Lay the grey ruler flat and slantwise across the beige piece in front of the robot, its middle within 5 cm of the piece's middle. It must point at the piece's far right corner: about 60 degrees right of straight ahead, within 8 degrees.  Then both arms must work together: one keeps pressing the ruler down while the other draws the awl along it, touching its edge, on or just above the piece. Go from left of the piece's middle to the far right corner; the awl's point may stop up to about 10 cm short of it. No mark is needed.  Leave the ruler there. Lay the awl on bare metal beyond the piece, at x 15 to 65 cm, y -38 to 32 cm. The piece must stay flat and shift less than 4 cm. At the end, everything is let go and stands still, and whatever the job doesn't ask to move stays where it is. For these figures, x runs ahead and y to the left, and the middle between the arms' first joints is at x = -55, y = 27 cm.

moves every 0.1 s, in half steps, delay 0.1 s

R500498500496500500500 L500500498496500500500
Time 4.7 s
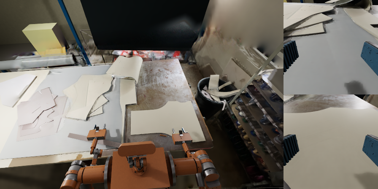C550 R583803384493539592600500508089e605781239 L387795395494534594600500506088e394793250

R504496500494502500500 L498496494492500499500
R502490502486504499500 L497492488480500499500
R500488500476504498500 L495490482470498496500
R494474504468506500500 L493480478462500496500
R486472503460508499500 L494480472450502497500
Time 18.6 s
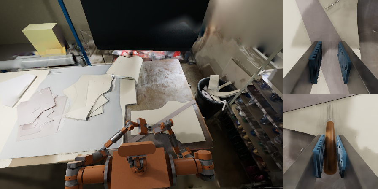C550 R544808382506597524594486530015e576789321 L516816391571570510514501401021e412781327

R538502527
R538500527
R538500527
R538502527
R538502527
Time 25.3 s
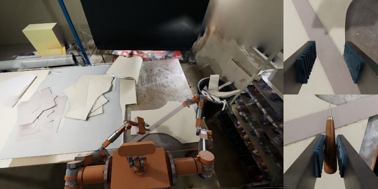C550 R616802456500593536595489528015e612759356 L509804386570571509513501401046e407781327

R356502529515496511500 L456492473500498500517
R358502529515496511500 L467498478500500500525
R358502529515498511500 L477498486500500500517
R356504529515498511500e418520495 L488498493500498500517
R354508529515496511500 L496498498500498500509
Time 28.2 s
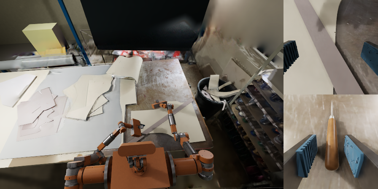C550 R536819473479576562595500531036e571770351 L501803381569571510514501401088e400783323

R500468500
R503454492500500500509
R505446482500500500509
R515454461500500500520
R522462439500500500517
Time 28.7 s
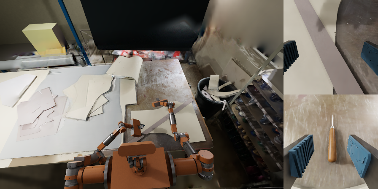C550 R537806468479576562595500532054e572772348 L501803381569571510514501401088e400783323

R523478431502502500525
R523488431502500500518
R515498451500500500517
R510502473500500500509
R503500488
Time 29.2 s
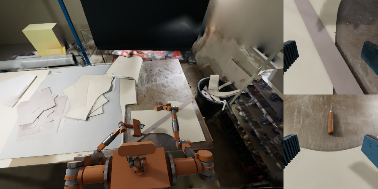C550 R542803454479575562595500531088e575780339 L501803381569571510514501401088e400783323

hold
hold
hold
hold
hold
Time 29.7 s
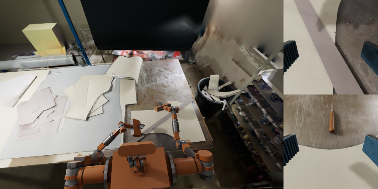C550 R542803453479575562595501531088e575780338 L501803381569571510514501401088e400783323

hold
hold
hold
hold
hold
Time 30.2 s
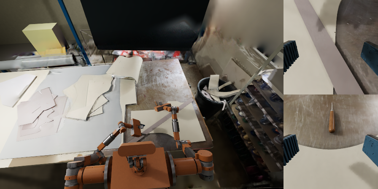C550 R542803453479575562595500531088e576780338 L501803381569571510514501401088e400783323

hold
hold
hold
hold
hold
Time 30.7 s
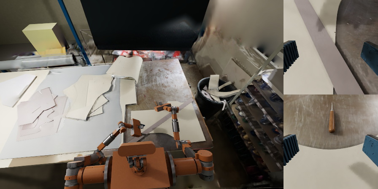C550 R542803453479575562595500531088e576780338 L501803381569571510514501401088e400783323

done
